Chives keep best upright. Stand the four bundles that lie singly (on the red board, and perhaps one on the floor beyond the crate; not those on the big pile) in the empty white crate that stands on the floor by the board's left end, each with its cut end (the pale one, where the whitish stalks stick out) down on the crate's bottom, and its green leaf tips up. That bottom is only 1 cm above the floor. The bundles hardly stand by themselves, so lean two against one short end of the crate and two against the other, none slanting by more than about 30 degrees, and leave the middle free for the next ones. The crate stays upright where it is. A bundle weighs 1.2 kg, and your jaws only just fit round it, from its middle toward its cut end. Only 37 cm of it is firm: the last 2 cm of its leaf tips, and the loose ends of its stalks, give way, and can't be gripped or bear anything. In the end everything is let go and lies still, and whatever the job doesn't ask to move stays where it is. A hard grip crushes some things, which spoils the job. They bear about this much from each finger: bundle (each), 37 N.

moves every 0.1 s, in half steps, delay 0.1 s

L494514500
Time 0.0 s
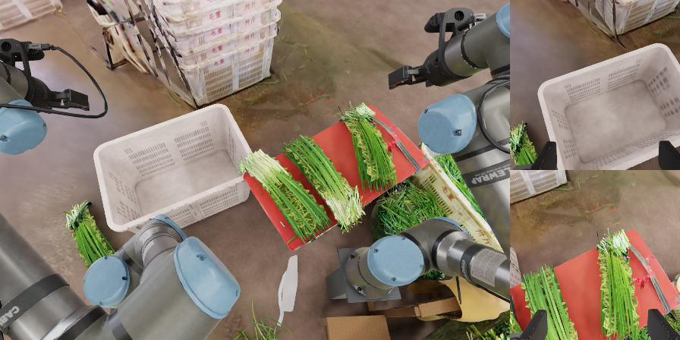C561 R589631380495587550600501507088 L381634369498588548600499506088

L486526498500498500500
L465562495500494500500
L452586491502490501500
L436620487502488501500
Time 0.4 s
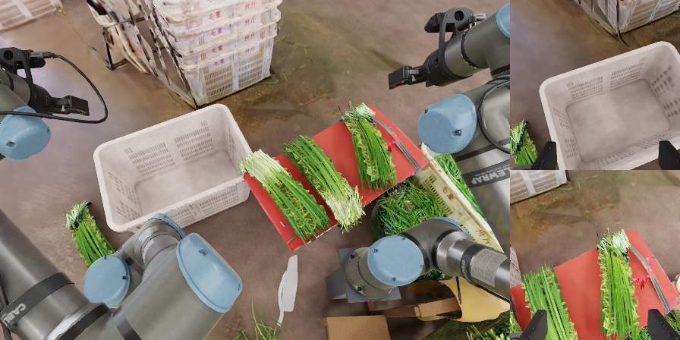C561 R589631380495587550600501507088 L377641369497588548600499508088

L430632487502488501500
L424640486502488501500
L424640486502488501500
L424640486502488501500
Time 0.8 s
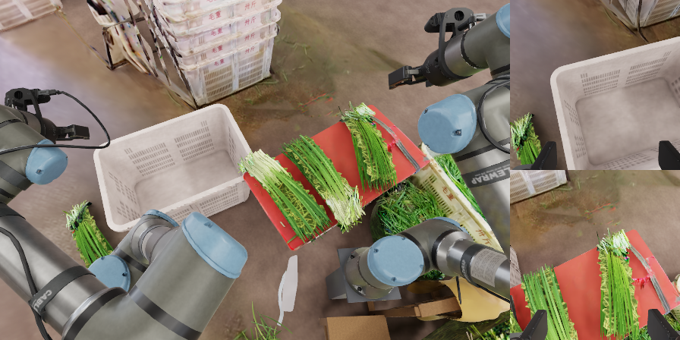C561 R589631380495587550600501507088 L364665366493587549599499516088

L426642485500486500500
L425642487500486500500
L425642487500486500500
L424642486502488501500
